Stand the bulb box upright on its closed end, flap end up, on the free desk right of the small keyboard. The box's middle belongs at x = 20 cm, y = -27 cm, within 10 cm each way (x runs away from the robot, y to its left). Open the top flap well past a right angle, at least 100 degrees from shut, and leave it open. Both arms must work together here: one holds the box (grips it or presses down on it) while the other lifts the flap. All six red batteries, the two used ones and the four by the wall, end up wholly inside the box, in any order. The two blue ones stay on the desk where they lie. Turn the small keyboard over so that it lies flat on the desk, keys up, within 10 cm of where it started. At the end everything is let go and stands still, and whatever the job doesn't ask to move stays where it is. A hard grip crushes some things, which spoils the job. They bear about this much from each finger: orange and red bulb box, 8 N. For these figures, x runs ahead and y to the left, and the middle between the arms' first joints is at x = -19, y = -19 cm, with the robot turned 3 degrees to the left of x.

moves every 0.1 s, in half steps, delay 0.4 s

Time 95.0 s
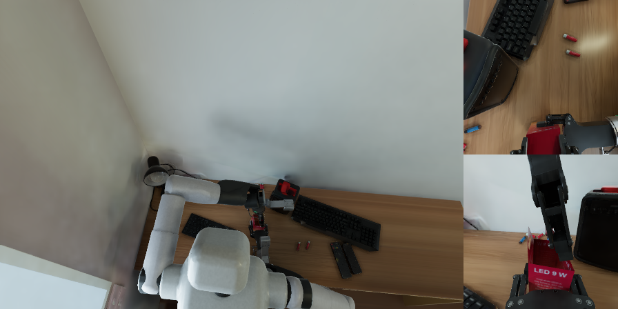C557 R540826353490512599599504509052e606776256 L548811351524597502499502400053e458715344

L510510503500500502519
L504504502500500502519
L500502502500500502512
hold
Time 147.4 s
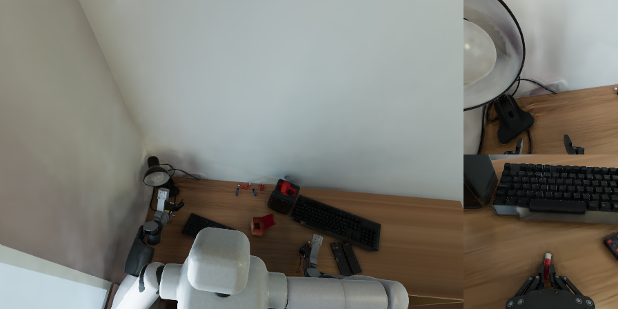C557 R605841326524571567594500466009e625724262 L435813378517557580598500479070e405781246

R523412532519498492493
R527412538521498490493e486442505
R529412538519500490493e485444493
R532406541521502492493
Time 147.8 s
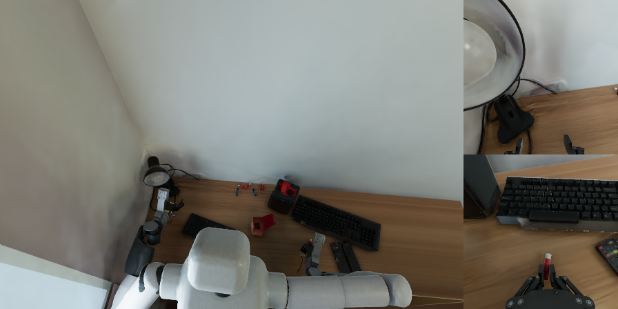C557 R607830328525567570594501466009e624716266 L435813378517557580598500479070e405781246

R530406544523500492493
R530408540523498490493
R529410538521500492493e484462457
R527410538521500492493e487470441
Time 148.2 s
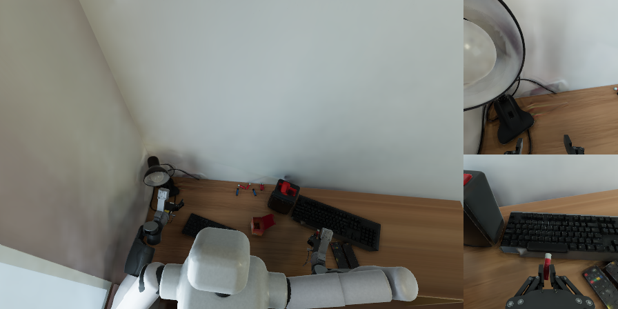C557 R613812336529554579594500466009e621705267 L435813378517557580598500479070e405781246

R530402544525502492493
R518440527516500495493
R507480507e497496484
R502496502e501502486
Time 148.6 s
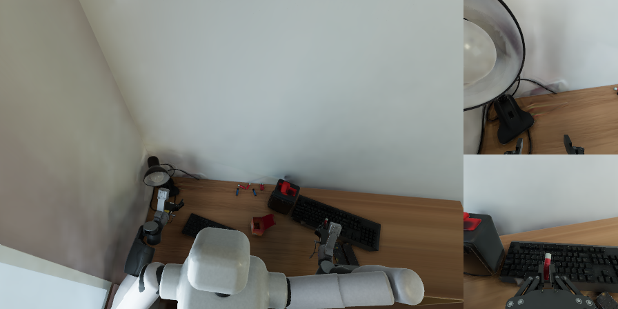C557 R619794344531539587594500466009e618696264 L435813378517557580598500479070e405781246

hold
hold
hold
hold
